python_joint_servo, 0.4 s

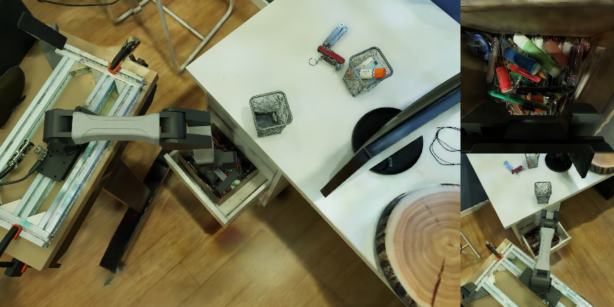R joints 29 190 100 4 -9 49, 260 213 -325, -1 18 -98, -34 -93 -17, 39. Camera 508 -100 1031, -12 26 -96, 90 43 0
arm.servo_j([0.503, 3.317, 1.749, 0.077, -0.161, 0.851])
arm.gripper.move(0.039)

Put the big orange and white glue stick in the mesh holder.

arm.servo_j([0.507, 3.320, 1.750, 0.079, -0.158, 0.856])
arm.gripper.move(0.000)
